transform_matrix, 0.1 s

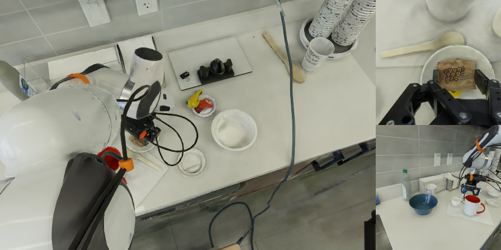R 503 -87 28, -19 27 -94, 83 56 -1, 57. Camera 134 -143 846, 40 -13 -91, -30 -95 0
matrix: -0.525 0.829 -0.191 0.503 0.785 0.559 0.267 -0.087 0.328 -0.009 -0.945 0.028; gripper: 0.057

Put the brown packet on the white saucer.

matrix: -0.526 0.829 -0.189 0.501 0.784 0.559 0.270 -0.086 0.330 -0.007 -0.944 0.030; gripper: 0.047
